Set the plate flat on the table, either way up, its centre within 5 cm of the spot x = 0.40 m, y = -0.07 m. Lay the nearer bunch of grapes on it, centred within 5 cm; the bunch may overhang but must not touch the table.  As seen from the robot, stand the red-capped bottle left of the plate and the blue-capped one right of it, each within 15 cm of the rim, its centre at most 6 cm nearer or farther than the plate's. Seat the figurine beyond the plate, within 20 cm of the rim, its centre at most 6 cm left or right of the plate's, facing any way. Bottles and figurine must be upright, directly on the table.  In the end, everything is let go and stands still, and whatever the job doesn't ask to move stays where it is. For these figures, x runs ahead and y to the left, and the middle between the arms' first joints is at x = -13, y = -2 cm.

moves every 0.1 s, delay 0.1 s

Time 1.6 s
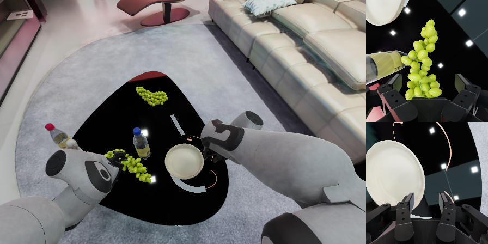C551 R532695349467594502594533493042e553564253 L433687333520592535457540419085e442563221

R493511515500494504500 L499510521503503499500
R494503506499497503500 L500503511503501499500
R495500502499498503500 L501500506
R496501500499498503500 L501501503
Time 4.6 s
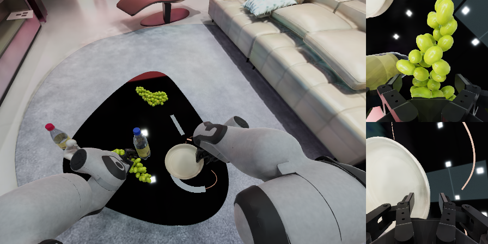C551 R524710353463593498593537499042e549574266 L437705345523590537454543423085e439577238

R499503504 L500498501
R499503503 L500498500
R499503502
R500502501
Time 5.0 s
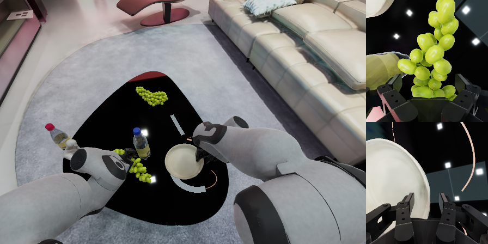C551 R524710353463593499593537500042e549574266 L436705346522590537454543423085e439577238

hold
hold
hold
hold
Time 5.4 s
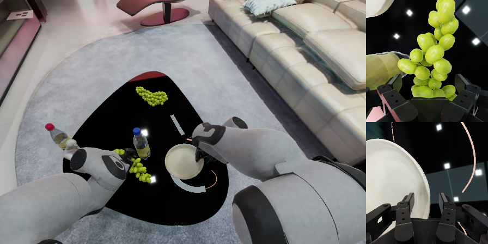C551 R524711354464593500593536500042e549575266 L436705346522590537454543423085e439577238

R501500500500500500460 L500499499500500500460
R501500500500500500460 L500499499500500500460
R501500500500500500461 L500499499500500500460
R501500500500500500476 L500499499500500500460
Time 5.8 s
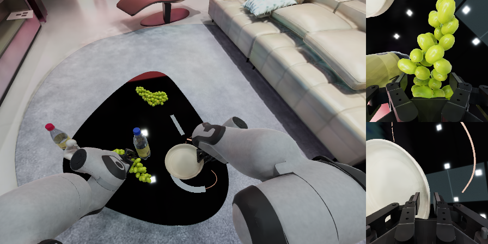C551 R524711354464593500593536500016e549575266 L436705346522590537454543423061e439577238

R500500500500500500492 L500499499500500500460
R501500499500500500493 L501499499500500500460
R500500499500500500493 L500500499500500500463
R500500499500500500493 L500500499500500500463
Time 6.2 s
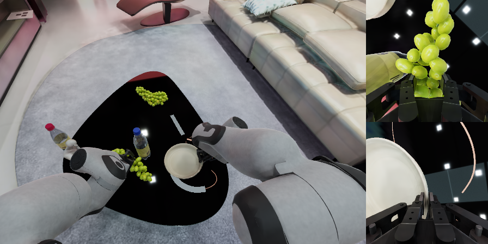C551 R524711354464593500593536500007e549575266 L436704346522590537454544423037e439577238

L500500499500500500463
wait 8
L502486494
L503472490
R497488496500498500493 L506451479
R493477493500495500493 L509435469
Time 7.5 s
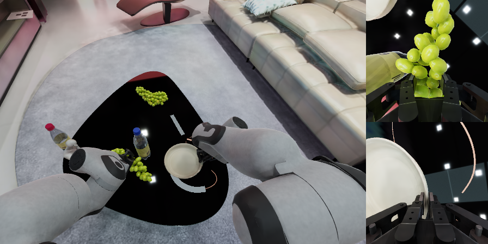C551 R524711354464593500593536500007e548575266 L436702345522590538453544423037e439575235

R478476482500484500493 L510438464
R466476471500474500493 L509448463
R456480461499466500493 L505469470496500501490
R453484456499463499493 L502486480496500501490
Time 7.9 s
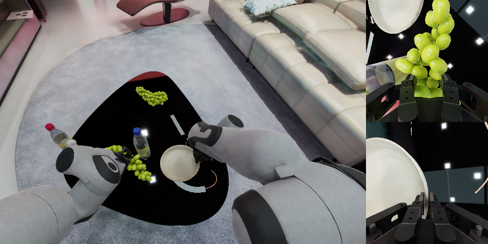C551 R517707351464593496592536515007e547573264 L439685339524588540454547425037e441565224

R459491459498465499493 L499497489496499501490
R467496464499468499493 L499502495496499501490
R482504475499479499493 L499502498497499501490
R493510484499488499493 L499501499497500501490
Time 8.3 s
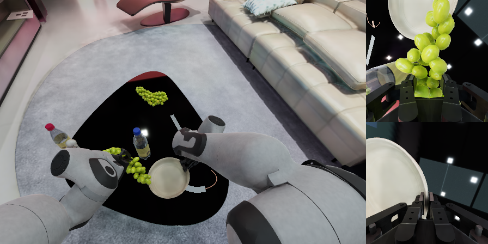C551 R502707339467593483580537547007e544572262 L440683335524589539454546424037e442562220

R502512492498494498493
R506512496499496498493
R505508499499497498493 L500498502
R504503502 L500498502
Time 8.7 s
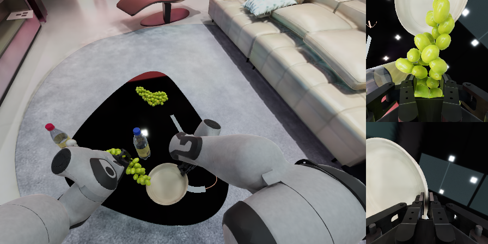C551 R501710336468593481578537550007e543573262 L439684334523590537454543423037e442562220

R503500502 L500498503
R503500502 L500498503
R503500502 L500498502
R503500502
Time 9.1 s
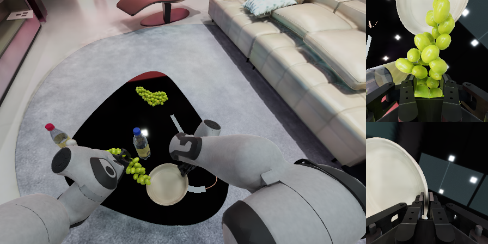C551 R501711336468593481578537550007e543573263 L440683334523590537454544423037e442562220

R503500502
R503500502
R502500502
hold
